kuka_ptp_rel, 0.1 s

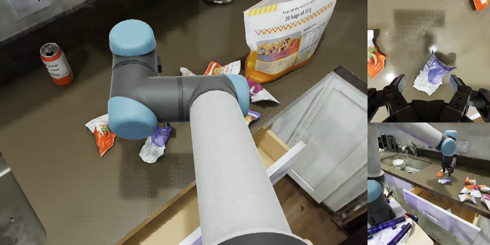R joints -206 -80 108 -119 -90 -5, 528 -111 80, 0 0 -100, -36 -93 0, 73. Camera 137 1 746, 46 -24 -85, -48 -88 -1

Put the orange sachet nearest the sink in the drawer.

PTP_REL {A1 2.98, A2 1.89, A3 -2.69, A4 1.01, A5 0.14, A6 -3.50}
GRIP(73.6)
